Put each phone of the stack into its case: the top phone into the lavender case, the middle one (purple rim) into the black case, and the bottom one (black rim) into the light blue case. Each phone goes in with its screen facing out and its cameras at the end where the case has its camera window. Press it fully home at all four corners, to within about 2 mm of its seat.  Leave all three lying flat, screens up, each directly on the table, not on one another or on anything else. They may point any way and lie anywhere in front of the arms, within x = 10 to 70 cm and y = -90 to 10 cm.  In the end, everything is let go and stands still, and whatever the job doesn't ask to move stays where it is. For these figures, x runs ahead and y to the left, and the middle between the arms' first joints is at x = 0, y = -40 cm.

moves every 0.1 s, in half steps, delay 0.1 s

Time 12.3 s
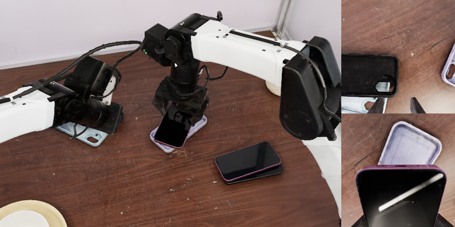C550 R503660379493600504587509452072 L462663381515583554595504469035

R507556522494572492490 L504504501
R520558519494546492490 L504504501
R521556523497530493490 L504502501
R522548519497520493490 L504502501
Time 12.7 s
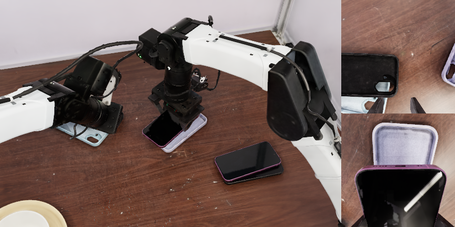C550 R502664380495600503572506431072 L462663381515583554595504469035

R521544517497514493490 L504502501
R518538512497510493490 L504502501
R516536510497508493490 L504502501
R517536508497508493490 L504502501
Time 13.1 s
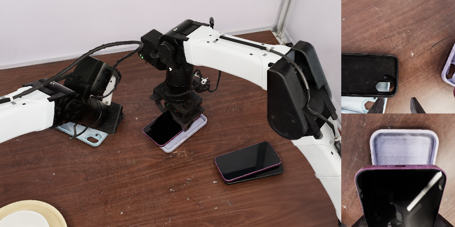C550 R502665382495600504570507429072 L462663381515583554595504469035

R519534506495508493490 L504502501
R517532506495506493490 L504502501
R513522505497504495490 L504502501
R505508503
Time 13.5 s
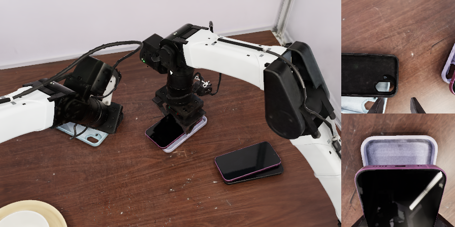C550 R504670382498600502568503427072 L462663381515583554595504469035

hold
R496492499
R496492499
R496492499
R496492499
R498492502
R498492502
R498492502
R496492501
R498492502
R498492502
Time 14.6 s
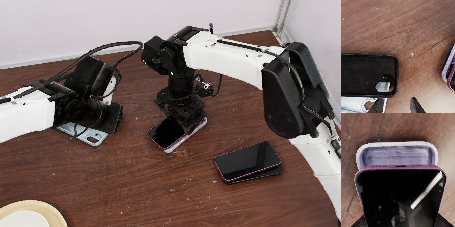C550 R505671383498600502568503427071 L462663381514583554595504469035

R498492502
R498492502
R501496506
R506498512
R508500512
R509502514502496500490
R509506514
R510508510
R506508508
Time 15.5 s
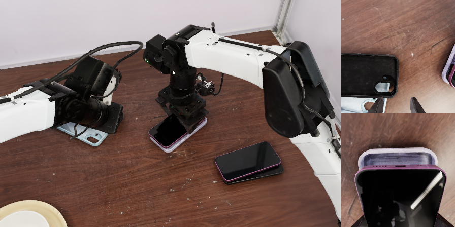C550 R506671384498600503568503427071 L462663381514583554595504469035

R507510506
R507510504
R507512504
R510512502
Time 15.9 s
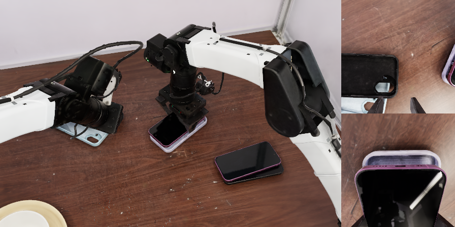C550 R505671385497600503569504427071 L462663381515583554595504469035

R508510502
R508512500
R508510500
R508510500
R509510498
R507510497
R505508497
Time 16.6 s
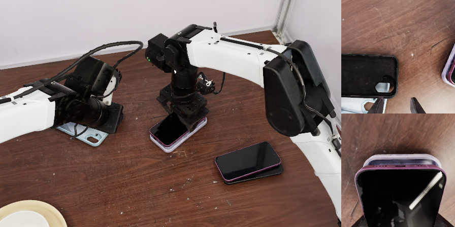C550 R506671385498600503569504428071 L462663381515583554595504469035

hold
hold
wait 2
R498502500500500500514 L503514515496502499500
R500502500500500500511 L508526528492502500500
